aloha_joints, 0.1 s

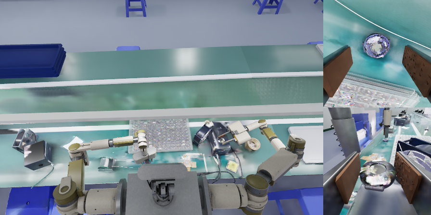R joints -35 34 -47 158 105 -129, 393 -421 171, -30 93 -23, 95 30 -3, 43. L joints 27 73 -99 117 -86 -102, 300 103 53, 0 0 -100, -34 94 0, 66. Camera -106 8 1372, 54 -2 -84, -4 -100 0
[0.469, 1.268, -1.721, 2.035, -1.504, -1.787, 0.78, -0.603, 0.601, -0.827, 2.759, 1.826, -2.257, 0.52]

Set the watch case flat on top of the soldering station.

[0.469, 1.268, -1.721, 2.035, -1.504, -1.787, 0.78, -0.614, 0.620, -0.758, 2.796, 1.874, -2.297, 0.47]
